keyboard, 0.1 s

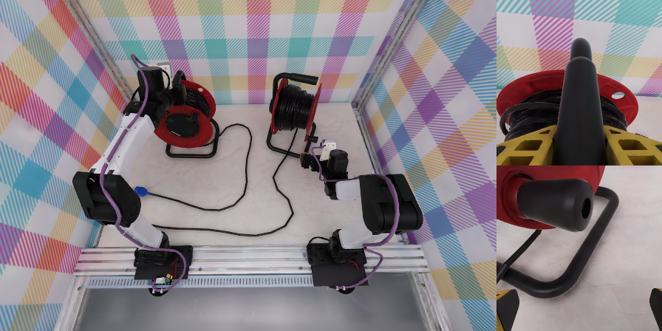R 277 784 511, -11 46 88, 99 7 9, 94. L -264 547 634, 4 45 89, 99 -10 1, 26. Camera 858, -1 86 50, 100 1 0

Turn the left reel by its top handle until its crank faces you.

L> a1 w1 x14
